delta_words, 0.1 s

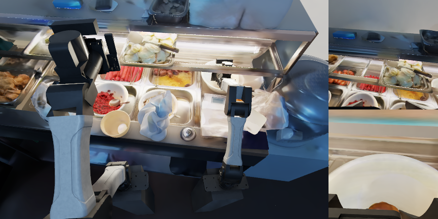R 335 877 836, 6 46 88, 100 0 -6, 52. L -197 370 441, -4 21 98, 100 -2 4, 74. Camera 842, -2 83 55, 100 2 0

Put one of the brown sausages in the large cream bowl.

R left 1 up 3 away 1 tipaway 1 open 14 L right 0 tipaway 0
